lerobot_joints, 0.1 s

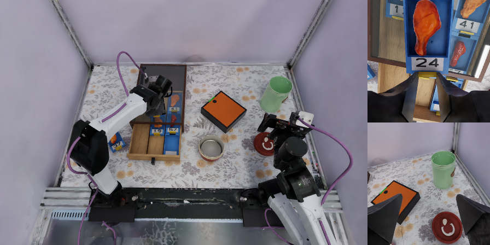R joints 17 18 32 -17 30 7, 226 -318 291, 98 -22 -3, -22 -97 -10, 87. L joints -32 98 79 -48 -20 -37, 342 144 144, 51 11 -85, 16 -99 -3, 29. Camera -174 -3 966, 49 3 -87, 1 -100 -2
{"right_j1.pos": 17.4, "right_j2.pos": 18.0, "right_j3.pos": 32.2, "right_j4.pos": -16.7, "right_j5.pos": 30.3, "right_j6.pos": 7.3, "right_grip.pos": 100, "left_j1.pos": -32.0, "left_j2.pos": 97.8, "left_j3.pos": 79.1, "left_j4.pos": -48.0, "left_j5.pos": -20.1, "left_j6.pos": -36.7, "left_grip.pos": 34}

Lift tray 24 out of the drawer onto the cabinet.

{"right_j1.pos": 17.4, "right_j2.pos": 18.0, "right_j3.pos": 32.2, "right_j4.pos": -16.7, "right_j5.pos": 30.3, "right_j6.pos": 7.3, "right_grip.pos": 100, "left_j1.pos": -31.5, "left_j2.pos": 98.7, "left_j3.pos": 78.4, "left_j4.pos": -43.8, "left_j5.pos": -21.2, "left_j6.pos": -36.9, "left_grip.pos": 0}
